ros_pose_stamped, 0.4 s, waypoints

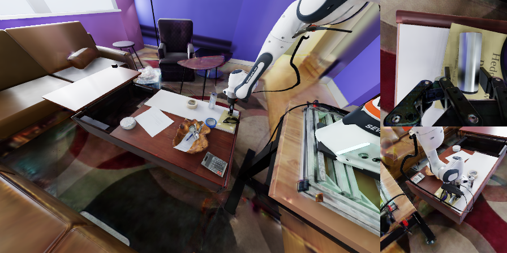R 446 -272 53, -21 -7 -98, -32 95 0, 46. Camera 327 517 686, 37 -54 -76, -80 -60 4
pose: {position: {x: 0.4461, y: -0.2722, z: 0.0533}, orientation: {x: 0.162, y: -0.980, z: 0.016, w: 0.110}}
gripper: {position: 0.0455}

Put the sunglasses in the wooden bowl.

pose: {position: {x: 0.4442, y: -0.2604, z: 0.1103}, orientation: {x: 0.171, y: -0.980, z: 0.016, w: 0.105}}
gripper: {position: 0.0458}
